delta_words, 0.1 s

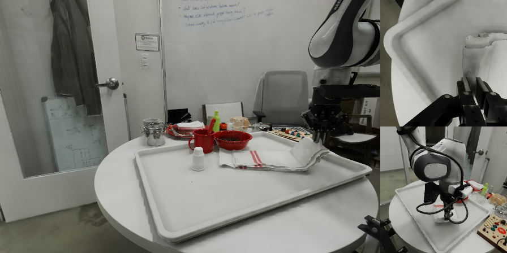R 412 195 566, -1 100 0, -99 -1 16, 9. Camera 297, 0 25 97, 100 1 0

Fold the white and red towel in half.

R left 1 up 76 near 27 ccw 2 close 9
